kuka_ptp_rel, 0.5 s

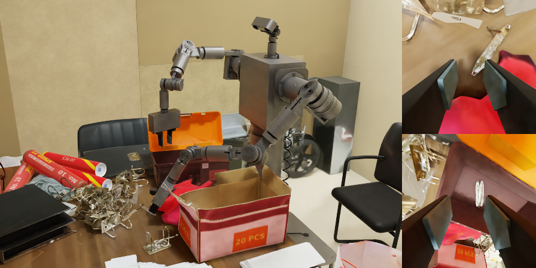R joints 4 99 132 55 126 -55 -59, 458 -155 204, 1 1 -100, -94 -34 -1, 40. L joints -128 -98 146 -49 -19 52 -17, 591 147 41, 41 -26 -87, -53 -85 0, 33. Camera 942 1680 934, -32 -88 -34, -94 34 0

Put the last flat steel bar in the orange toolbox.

R: GRIP(39.8)
L: PTP_REL {A1 -0.56, A2 1.44, A3 -0.08, A4 0.10, A5 -5.93, A6 -3.10, A7 9.37}
L: GRIP(33.2)
